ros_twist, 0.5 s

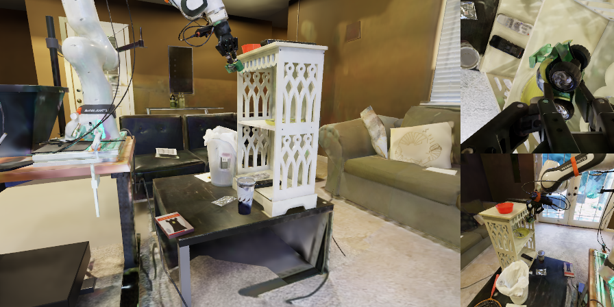R 584 -5 698, 40 8 -91, 81 43 39, 24. Camera 184 -1166 517, 31 93 -21, 95 -32 0

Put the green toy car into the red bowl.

twist: {linear: {x: 0.069, y: 0.031, z: 0.213}, angular: {x: 0.11, y: -0.10, z: 0.12}}
gripper: {position: 0.000}
